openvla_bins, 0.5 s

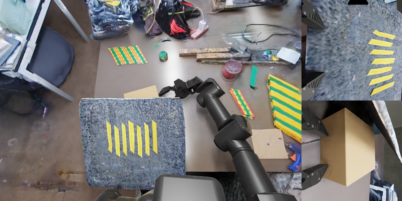R 66 6 1009, -73 42 54, -23 -89 38, 77. L -130 474 945, 5 -70 71, 99 -5 -12, 108. Camera 990, -13 -33 -93

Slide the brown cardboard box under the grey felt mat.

159 129 121 130 131 136 254 129 129 122 128 128 128 255
